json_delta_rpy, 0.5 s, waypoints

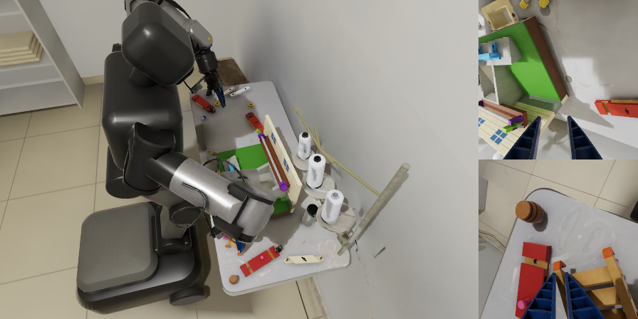R 201 -327 56, -11 -51 -85, -43 80 -42, 9. L 268 287 191, 18 -60 -78, 30 79 -54, 26. Camera 115 -677 1085, 14 58 -80, 97 -23 0

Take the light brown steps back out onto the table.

{"right": {"position": {"x": 0.0, "y": 0.9, "z": -9.3}, "rotation": {"roll": 0.1, "pitch": 0.0, "yaw": 0.0}, "grip": 0.00}, "left": {"position": {"x": 0.0, "y": -0.1, "z": 0.2}, "rotation": {"roll": -0.1, "pitch": 0.0, "yaw": 0.0}}}
